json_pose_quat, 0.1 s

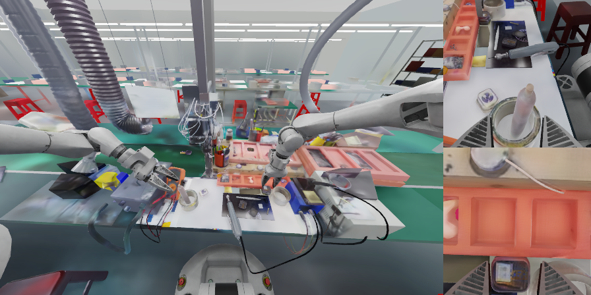R 486 -249 55, 5 1 -100, -3 -100 -1, 54. L 416 253 156, -12 -72 -68, -99 13 3, 54. Base. Camera 51 25 655, 80 -1 -61, 0 -100 1
{"right": {"position": [0.486, -0.249, 0.055], "rotation": [0.003, -1.000, 0.015, -0.026], "gripper": 0.054}, "left": {"position": [0.416, 0.253, 0.156], "rotation": [0.310, 0.611, -0.684, 0.252], "gripper": 0.054}, "base": [0.000, 0.000, 0.000]}

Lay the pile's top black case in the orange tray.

{"right": {"position": [0.486, -0.246, 0.054], "rotation": [0.002, -1.000, 0.014, -0.028]}, "left": {"rotation": [0.311, 0.611, -0.683, 0.252], "gripper": 0.055}}
